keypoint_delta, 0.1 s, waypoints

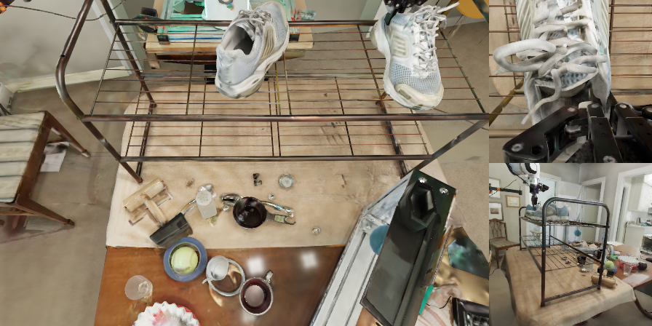R 303 346 511, -1 100 -1, -100 -1 0, 9. Camera 739, 0 89 45, 100 0 0

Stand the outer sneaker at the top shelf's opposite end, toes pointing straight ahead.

R500500499491500502509500502
